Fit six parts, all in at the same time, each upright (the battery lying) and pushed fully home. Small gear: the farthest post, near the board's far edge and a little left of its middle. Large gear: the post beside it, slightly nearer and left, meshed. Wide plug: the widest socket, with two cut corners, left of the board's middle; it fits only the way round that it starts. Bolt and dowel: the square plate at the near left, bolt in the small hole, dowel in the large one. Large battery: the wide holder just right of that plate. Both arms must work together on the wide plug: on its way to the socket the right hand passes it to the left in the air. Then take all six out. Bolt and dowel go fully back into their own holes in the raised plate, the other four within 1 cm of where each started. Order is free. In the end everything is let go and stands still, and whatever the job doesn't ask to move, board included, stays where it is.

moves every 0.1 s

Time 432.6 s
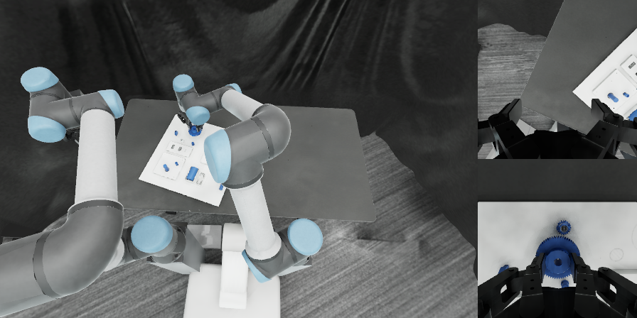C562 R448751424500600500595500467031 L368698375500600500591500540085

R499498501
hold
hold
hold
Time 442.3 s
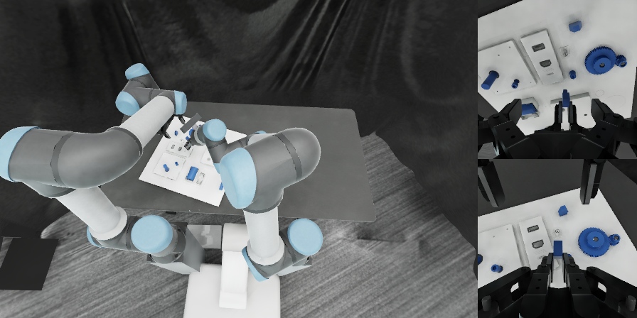C562 R446742402455582535561500579011 L433732407533591475559500581085

R493500500500495500490 L508504504
R496500500 L505502503
R498500500 L503501502
L502500501
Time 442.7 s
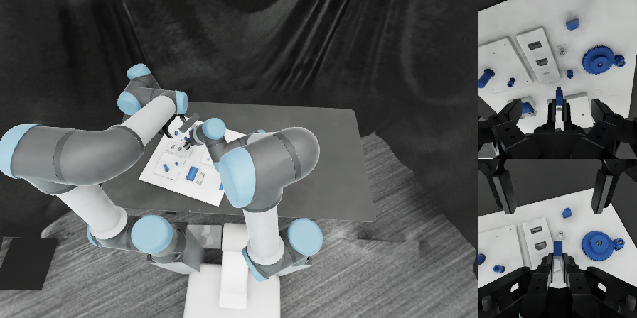C562 R445742402454582534559500581011 L435733408534591475558500581085

hold
hold
hold
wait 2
L502505499500500500460
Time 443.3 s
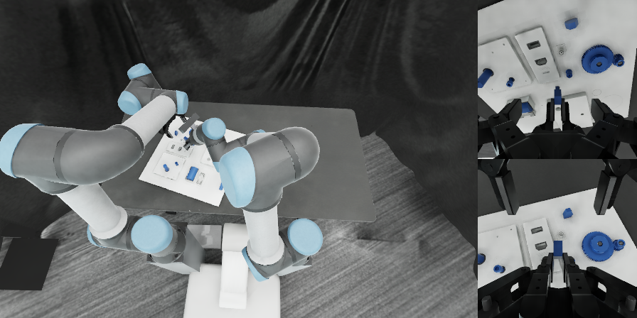C562 R445742402454582533559500581011 L435733408534591475558500581085

L504510497500500500460
L507518495500500500460
L510525493
L510525492499499500460
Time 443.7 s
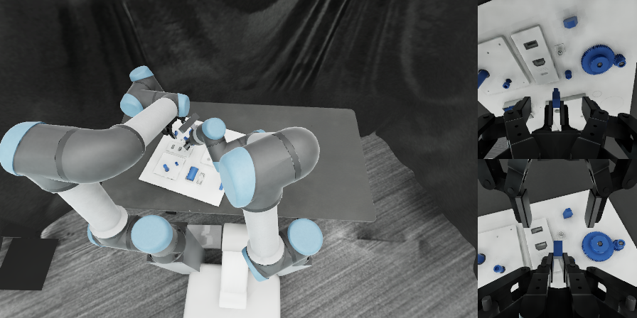C562 R445742402454582533559500581011 L437736407534591475558500581056

L509524492499499500463
L506517494499499500476
L504512495499500500481
L502507496499500500486
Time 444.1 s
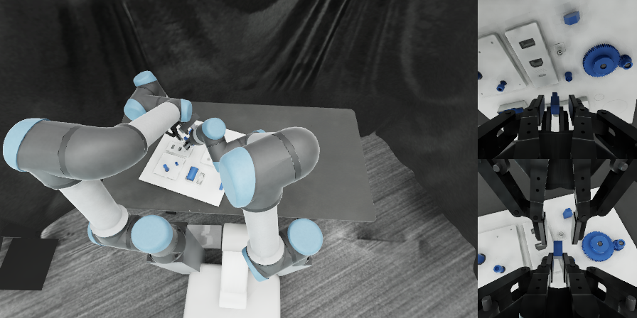C562 R445742402454582534559500581011 L439740406535590475558500581029

L501505497499500500495
L500503497
L499502498
L499502498499500500474
